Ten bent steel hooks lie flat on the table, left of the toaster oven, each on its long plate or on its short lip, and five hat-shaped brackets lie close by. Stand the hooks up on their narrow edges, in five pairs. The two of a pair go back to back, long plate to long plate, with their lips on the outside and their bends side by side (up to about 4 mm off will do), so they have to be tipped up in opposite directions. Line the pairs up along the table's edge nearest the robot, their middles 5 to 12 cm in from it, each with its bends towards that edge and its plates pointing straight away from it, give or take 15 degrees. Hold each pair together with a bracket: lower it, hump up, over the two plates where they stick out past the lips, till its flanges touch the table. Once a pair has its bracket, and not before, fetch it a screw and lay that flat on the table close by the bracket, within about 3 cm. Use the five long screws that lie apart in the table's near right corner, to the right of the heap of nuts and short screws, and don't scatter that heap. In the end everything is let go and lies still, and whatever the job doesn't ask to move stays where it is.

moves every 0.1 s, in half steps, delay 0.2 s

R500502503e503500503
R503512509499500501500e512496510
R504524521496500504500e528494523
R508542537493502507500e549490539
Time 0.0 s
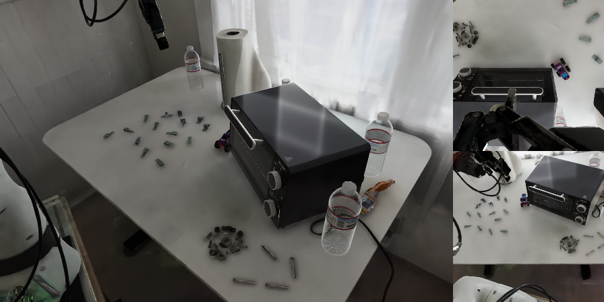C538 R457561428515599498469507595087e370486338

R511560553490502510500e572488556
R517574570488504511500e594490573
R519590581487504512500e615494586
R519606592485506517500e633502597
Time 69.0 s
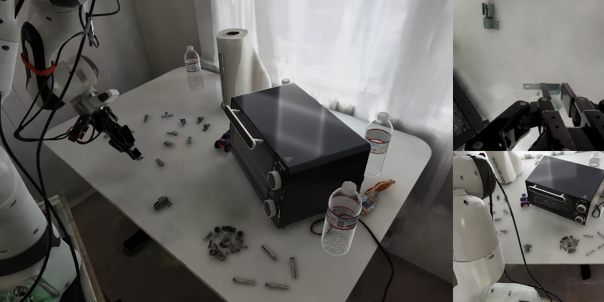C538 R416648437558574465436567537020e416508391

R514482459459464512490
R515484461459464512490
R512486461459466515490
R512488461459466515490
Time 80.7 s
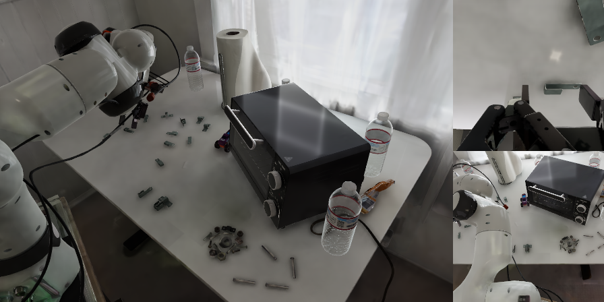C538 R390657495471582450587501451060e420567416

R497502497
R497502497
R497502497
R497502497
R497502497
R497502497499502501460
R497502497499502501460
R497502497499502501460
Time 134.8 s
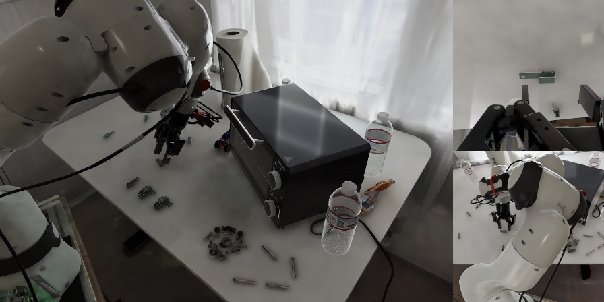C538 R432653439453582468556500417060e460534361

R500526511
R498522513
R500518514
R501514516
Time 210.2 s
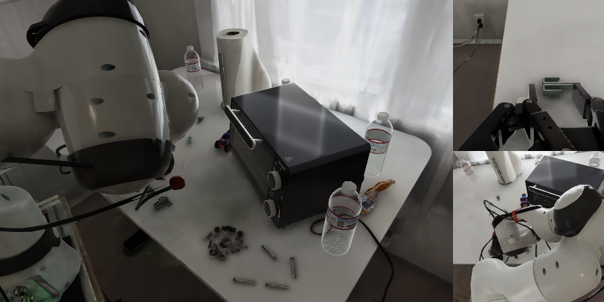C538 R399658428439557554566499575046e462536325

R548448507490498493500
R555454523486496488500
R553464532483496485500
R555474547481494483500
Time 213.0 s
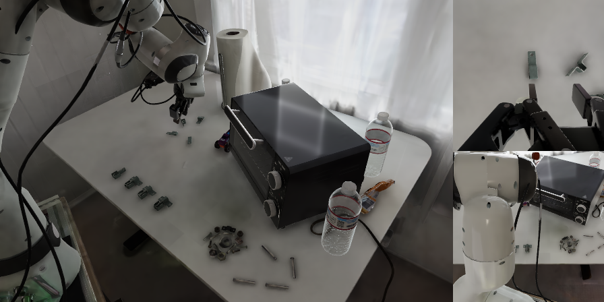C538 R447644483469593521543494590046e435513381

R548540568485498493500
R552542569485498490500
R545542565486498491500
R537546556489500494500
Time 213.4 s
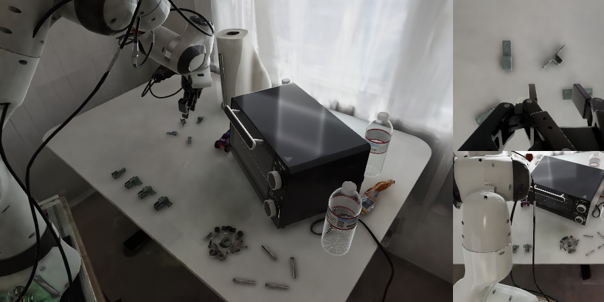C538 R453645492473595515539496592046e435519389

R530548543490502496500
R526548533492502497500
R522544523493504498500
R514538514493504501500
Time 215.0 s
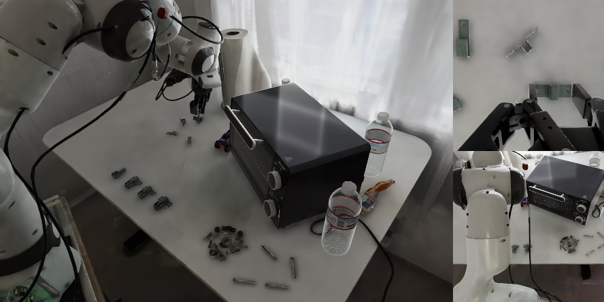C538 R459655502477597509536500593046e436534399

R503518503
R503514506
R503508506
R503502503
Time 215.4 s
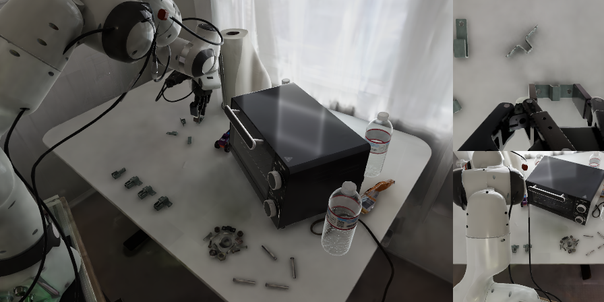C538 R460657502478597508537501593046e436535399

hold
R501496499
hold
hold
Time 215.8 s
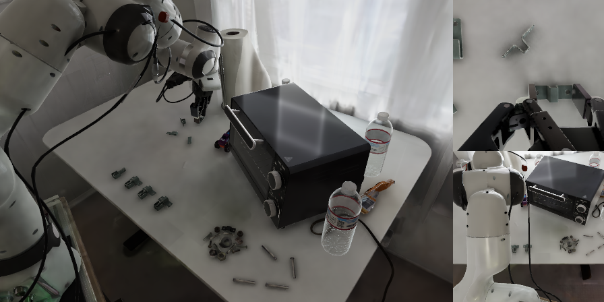C538 R460658502478597509538500592046e436536400

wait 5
R499498499499498501460
R499498499499498501460
R499498499499498501460
R499498499499498501466
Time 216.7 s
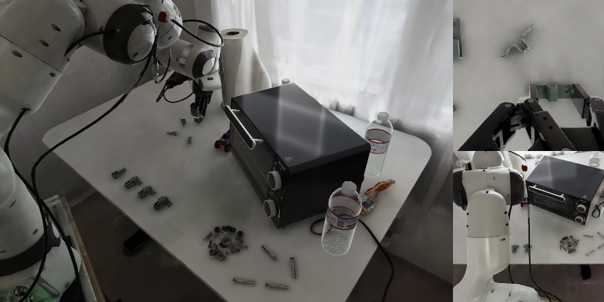C538 R460658502478597509538500592035e436536400

R499498499499498501475
R497498497499498501484
R497498497499498501490
R499498499500498500490
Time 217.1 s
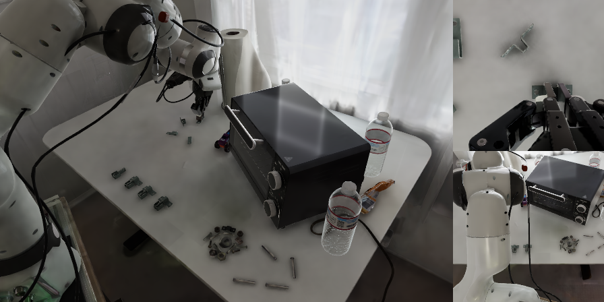C538 R460658502478597509538500592011e436536400

R499498499500500500490
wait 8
R499494499
R499488499
R492470491500496500490
R486454483500492500490
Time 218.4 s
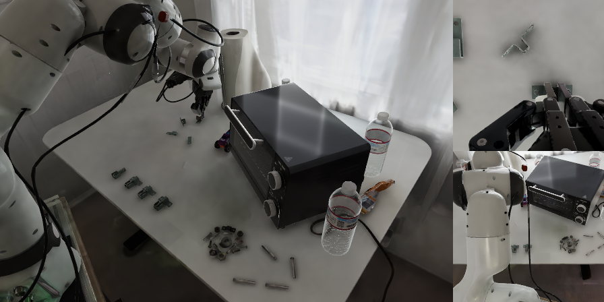C538 R460658502478597509538500593011e436535400

R468448461499482499490
R453446439499474499490
R451454428500470497490
R444466415499466496490
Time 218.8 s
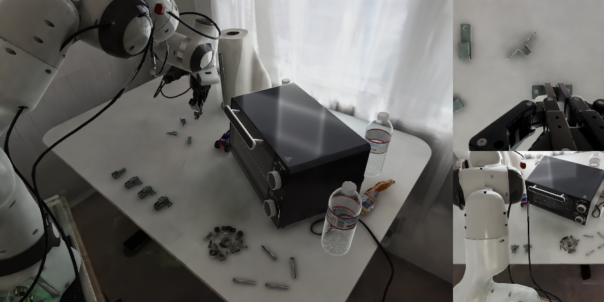C538 R458652502478597508534500594011e435531398

R441476409499464496490
R440482411502462496490
R439486412503460494490
R440488414504460496490
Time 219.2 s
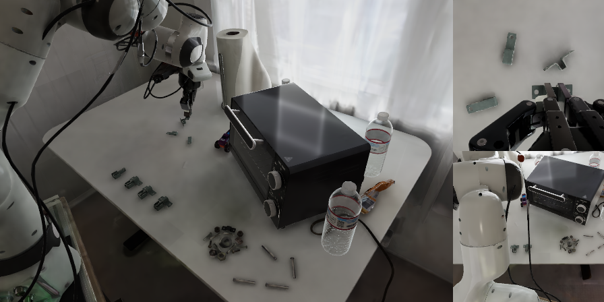C538 R450647492478598502518502598011e432522393

R441488415506460494490
R443488416506460494490
R443488416506460494490
R444490418506462497490
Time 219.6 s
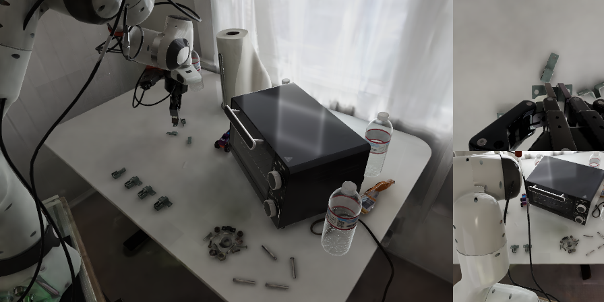C538 R440646481479598497498503600011e430514388

R444490421506460497490
R444492421506460497490
R447494424506460497490
R445496425507460499490
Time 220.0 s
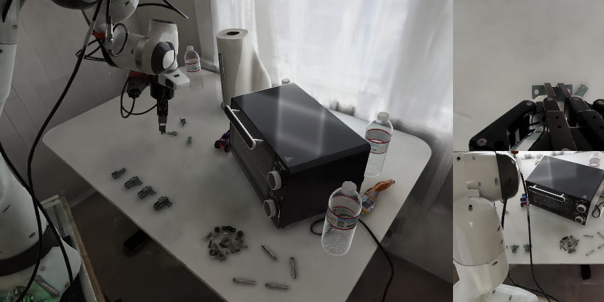C538 R429645468480598491476504597011e426506382

R447496427507460499490
R449498429507462499490
R449500429507460499490
R448500431507460499490
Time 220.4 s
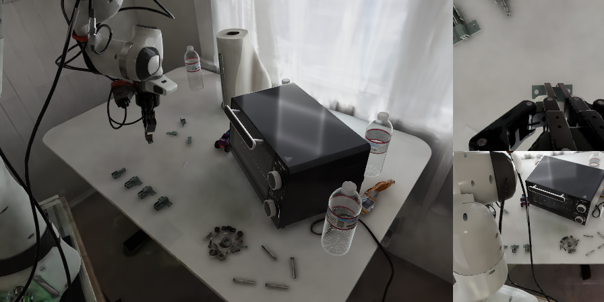C538 R419646456480597487458504591011e422502378

R448500434507460499490
R452504438508462500490
R459506445508466500490e484480474
R469508455508470500490
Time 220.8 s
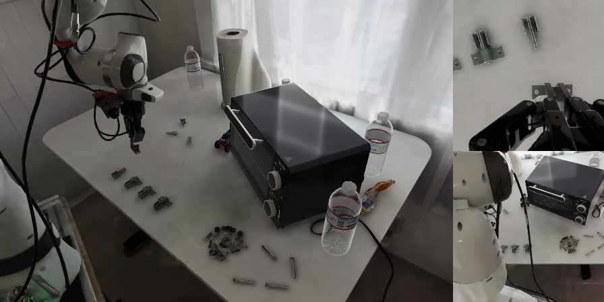C538 R411647446482597483443504582011e419499376

R477508467508476500490
R482506478508480500490
R490502493510486499490
R493502501510488499490
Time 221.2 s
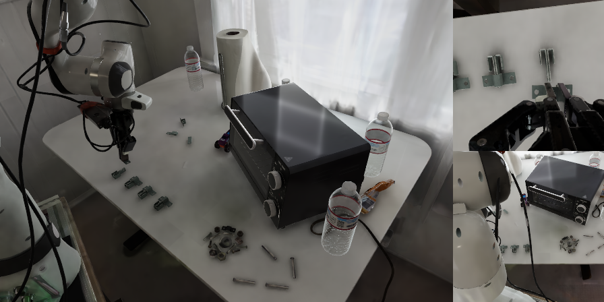C538 R404650436483596479431504573011e417497374

R497502506510490499490
R497504506510490499490
R496506507510490499490
R494506508510492502490
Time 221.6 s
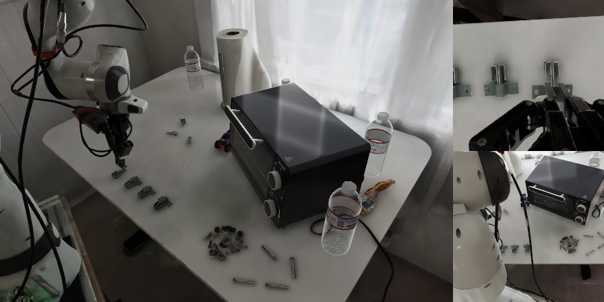C538 R402651434484596479428504570011e417497373

R494506511510492502490
R498506516510494502490
R499506520508496500490
R501506521508498500490
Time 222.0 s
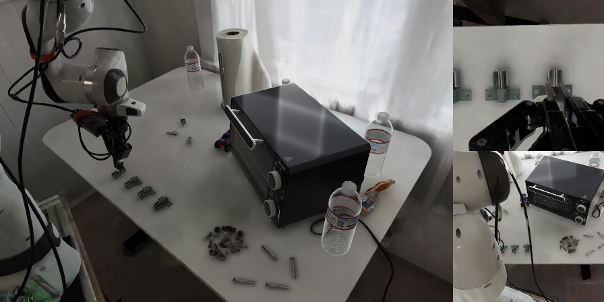C538 R401652432485596478426503567011e417497373

R499504523508498500490
R499504523510500502490
R498504524510500502490
R499504523510500502490
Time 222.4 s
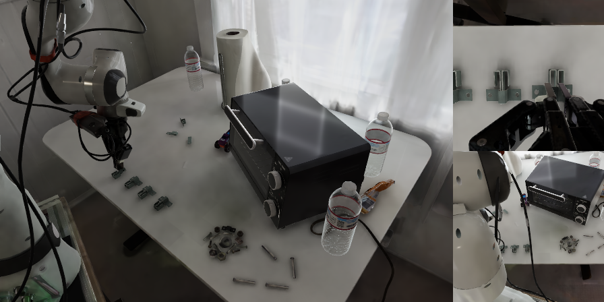C538 R401652431485596478425503567011e417497373

R498504518507498502490
R500504511
R498502507
R500502506
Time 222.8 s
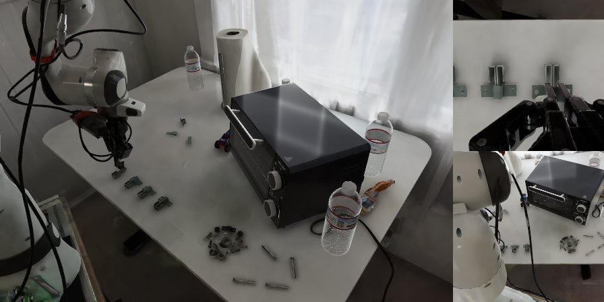C538 R401652434485597482426501567011e417497374

hold
hold
hold
R501498504
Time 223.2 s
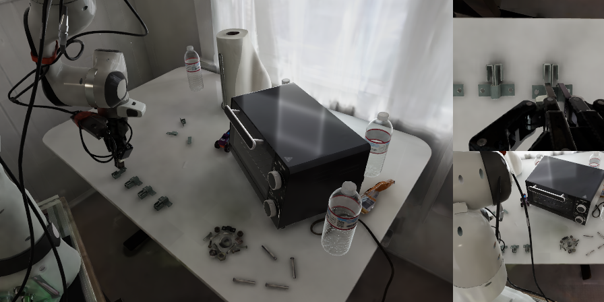C538 R401653434484597482425500566011e418497374

hold
hold
hold
hold
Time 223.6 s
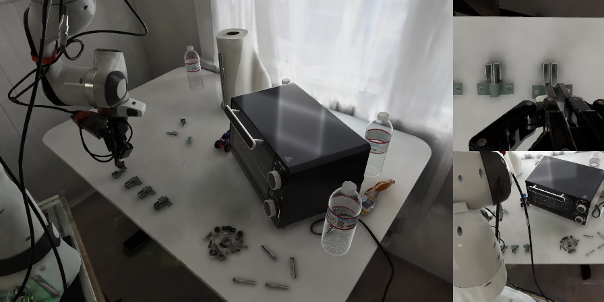C538 R401653435485597483425500566011e418497374

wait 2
R500504497
R501508499
R501508499
R500506500
hold
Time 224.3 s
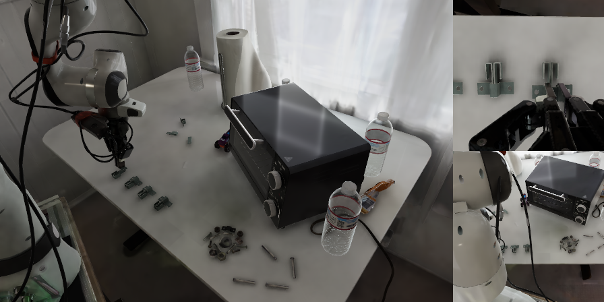C538 R402653434485597482425500566011e418498374

hold
hold
R500504500
R500508500
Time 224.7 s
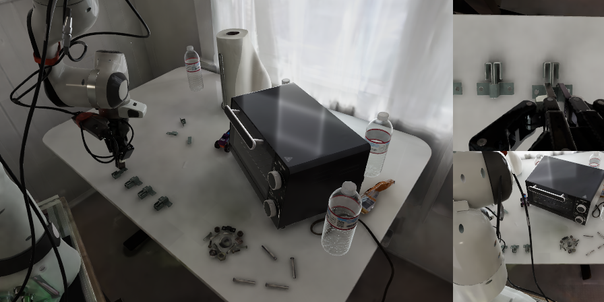C538 R402654434484597482424500566011e419498375

R500508500
R499506501
R497504503
R497502503
hold
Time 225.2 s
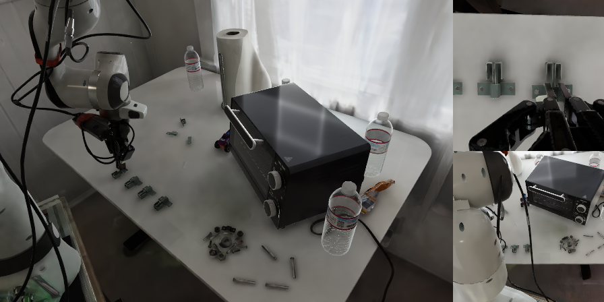C538 R402655434485597481424500565011e419499375

hold
hold
hold
hold
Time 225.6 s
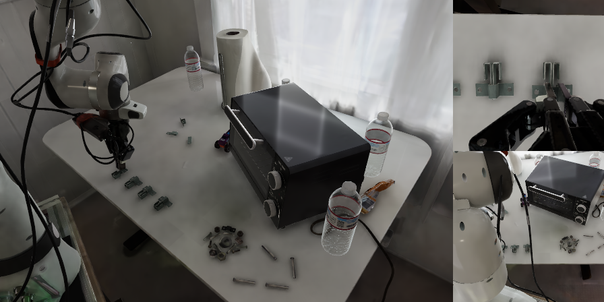C538 R401655435485597482425500566011e419499376

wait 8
R500502497
R500504497
R500506500
R500508500
R499506501
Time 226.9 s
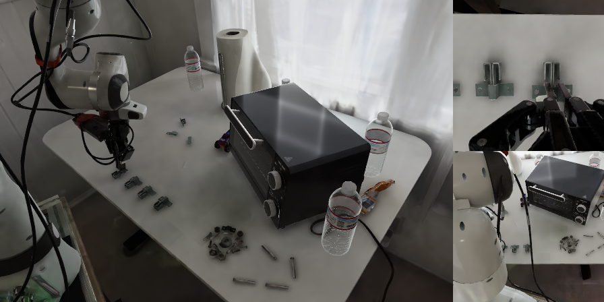C538 R402655434485597482425500566010e419499376

R499504501
hold
hold
R499504501
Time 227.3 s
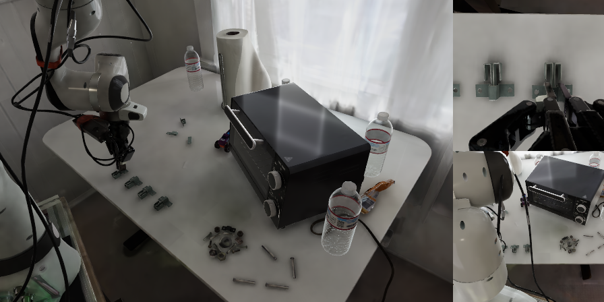C538 R402656434485597482425500566010e420499376

R500506503
R500506503
R501508504
R501508504
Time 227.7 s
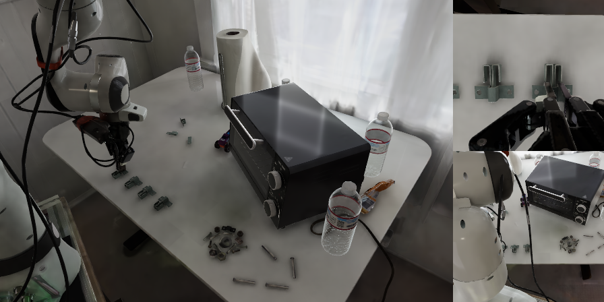C538 R401657434485597482425500566010e420500377

R501508504
R501506504
R501502507
R501500507
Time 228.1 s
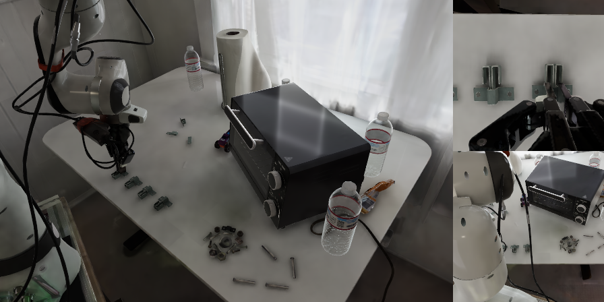C538 R401658434485597482425500566010e421500377

R503498509
R503498506
R503498506
hold
hold
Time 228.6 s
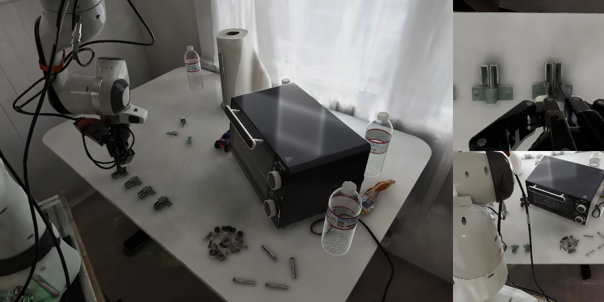C538 R401658434484597482425500566010e421501378

hold
hold
hold
R500500497497500500540
R500500497497500500540
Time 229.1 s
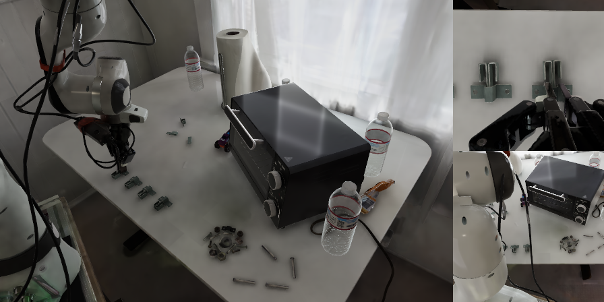C538 R401658435484597483425500566010e421501378

R500500497499500499540
R501500499499500499540
R501500499500500500538
R501500499500500500529
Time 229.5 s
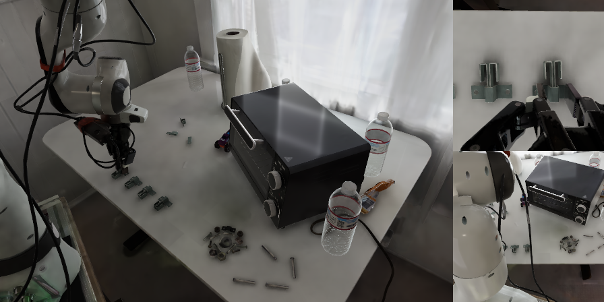C538 R401658435484597482425500566033e421501378

R501500499500502500521
R501500499500502500512
hold
hold
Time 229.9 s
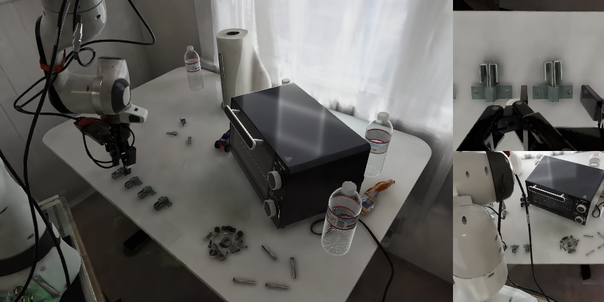C538 R401658434485597482425500567067e421501378

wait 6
R500496500
R500492500
R500484500
R500476500
R506460503500502497500
R513448505500502494500
R535442516502508484500
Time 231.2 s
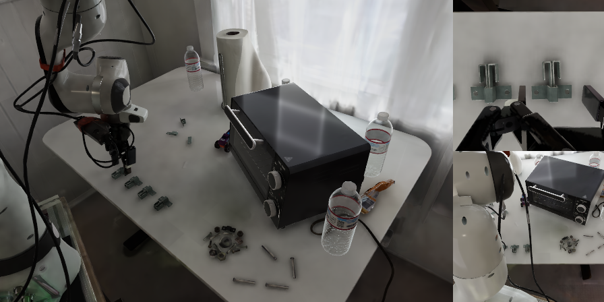C538 R401657435484597482426500568066e420500377

R555440525503514475500
R570448536507524466500
R578456544507528461500
R584468547508530456500
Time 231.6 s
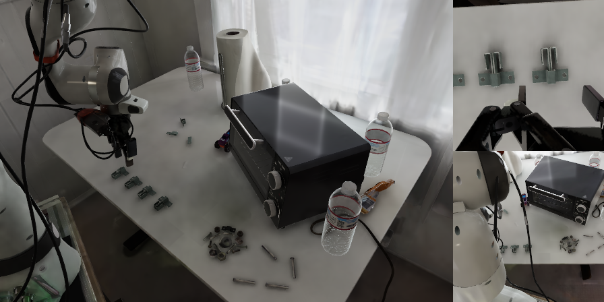C538 R405651438489598484430504572066e417497375

R584474550510530458500
R584480553512532458500
R582484554514532459500
R582490554514532459500
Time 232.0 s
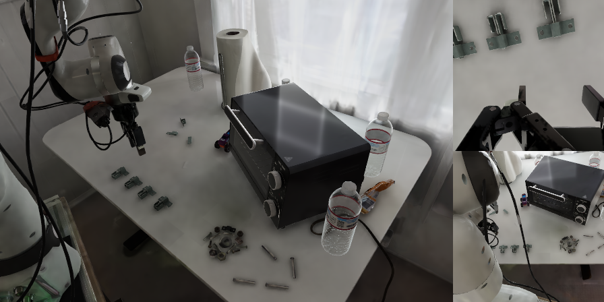C538 R417647445507599489444513582066e412495375

R581494556515532461500
R578504559517530462500
R576512560521530464500
R576520560522530465500
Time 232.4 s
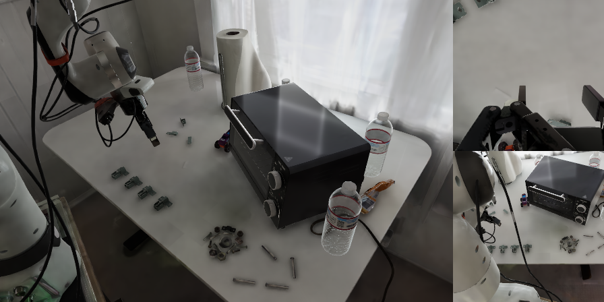C538 R430644453527596495462516591066e410496377

R576526560522530465500
R572536558522528468500
R564540555521524472500
R551542548518518478500
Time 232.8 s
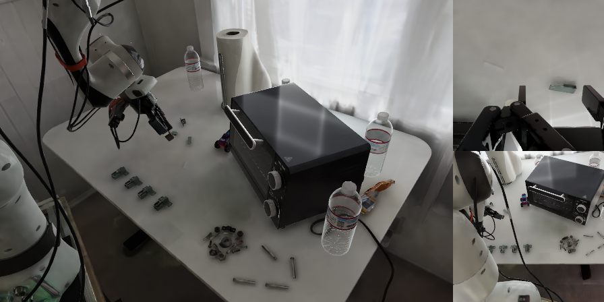C538 R444645461546589501482509598066e411500384

R537546536512514483500
R526546528507508487500
R516544520506506492500
R508536514503502494500
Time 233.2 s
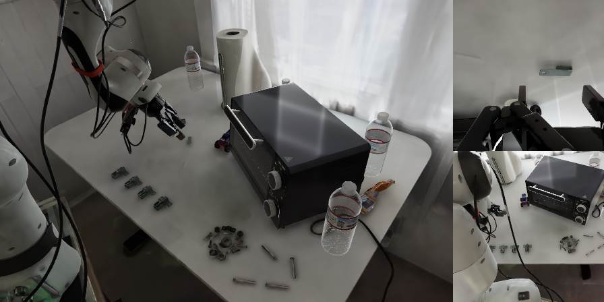C538 R451649466555583503491503600066e413505389

R503530509
R500524506
R497526503
R497528500
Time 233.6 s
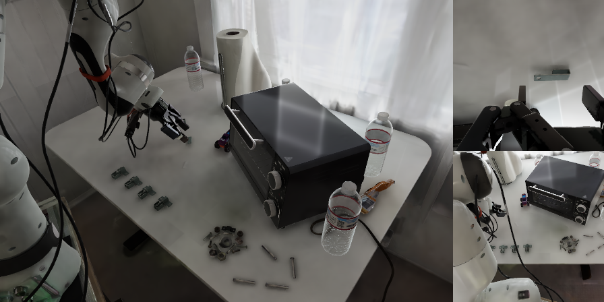C538 R453652468557582504494500600066e414508393

R496530498
R496532498
R496532501
R496526501
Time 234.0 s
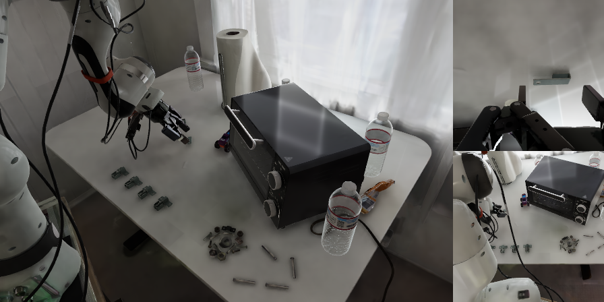C538 R453654468558582504494500600066e414510394

R496522501
R494516500
R494514500
R494512500e508508503
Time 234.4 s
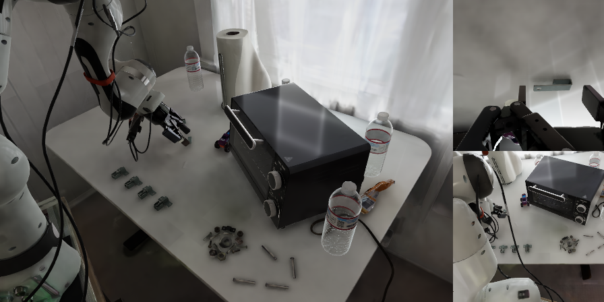C538 R453656468558582504494500600066e415511395

R494512500e508508503
R494512500
R494510500
R497506500
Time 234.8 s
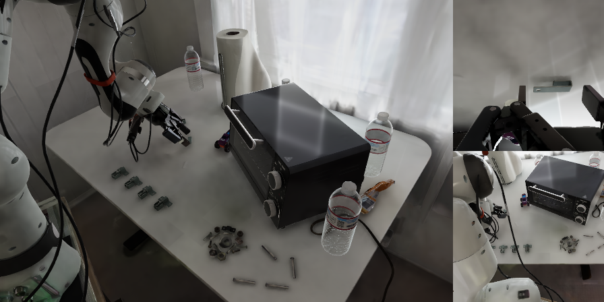C538 R453657468558581504493501600066e415511396

hold
hold
hold
hold
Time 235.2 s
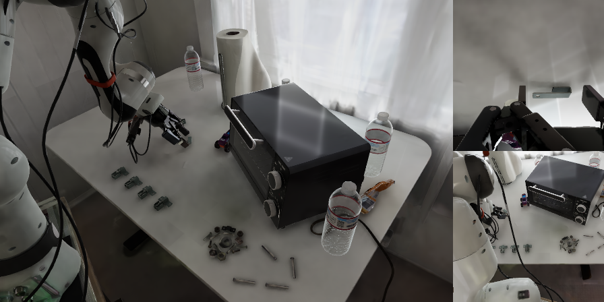C538 R452658468558581504492501600066e415512396

hold
hold
hold
hold
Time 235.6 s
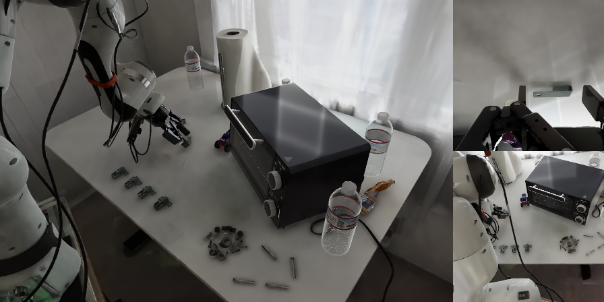C538 R452658468558582504493501600066e416512396

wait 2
R500500497500500500460
R500500497500500500460
R500500497500500500460
R500500497500500500460
R500500497500500500460
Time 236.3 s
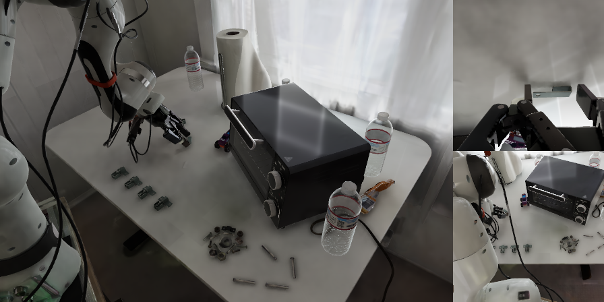C538 R452658468558582504493501600046e416512396

R500500497500500500460
R500500497500500500460
R500500497500500500460
hold
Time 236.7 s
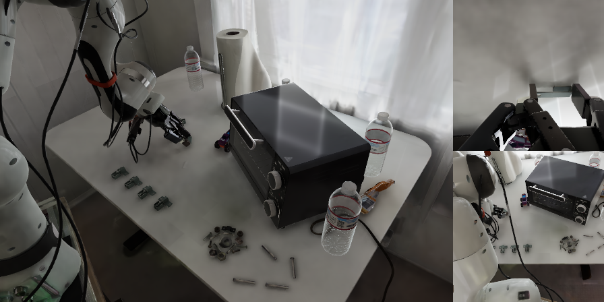C538 R452658468558582504492501600045e416512396

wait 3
R500498497
hold
R499494499
R499488499
R500470494497498500490
R500454492494496500490
R501440475484486498490
R501434460473478498490
R499444443463472499490
R499456435458468499490
